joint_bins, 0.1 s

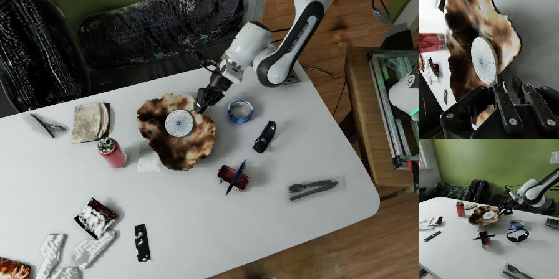R joints -42 68 45 -103 -28 183 -133, 749 82 55, 54 46 -71, -53 -47 -71, 23. Camera 674 623 881, 3 -46 -89, -100 -7 0

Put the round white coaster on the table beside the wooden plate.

129 129 128 130 128 128 128 66
